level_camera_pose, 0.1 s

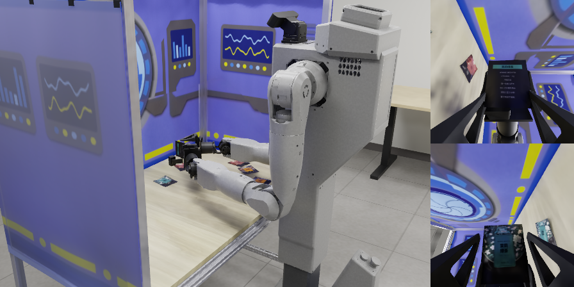R -158 740 1956, -100 0 -7, 0 100 0, 87. L -130 742 1914, -24 0 97, -1 -100 -1, 75. Camera 884, 0 34 94, 100 0 0
R461685739400500493500600500087 L467686729476500597499400499075

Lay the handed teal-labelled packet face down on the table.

R461685739400500493500600500090 L467686729476500597499400499069
